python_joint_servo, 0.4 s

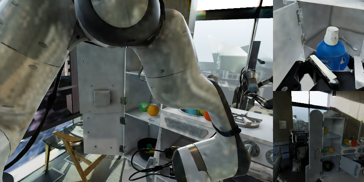R joints -45 29 -2 -129 103 116 21, 525 -263 271, 86 37 -35, 39 -92 0, 69. Camera -79 -350 712, 86 46 -23, 48 -88 4
arm.servo_j([-0.780, 0.515, -0.027, -2.254, 1.793, 2.030, 0.365])
arm.gripper.move(0.069)

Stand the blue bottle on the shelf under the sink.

arm.servo_j([-0.743, 0.550, 0.021, -2.203, 1.882, 2.091, 0.363])
arm.gripper.move(0.029)
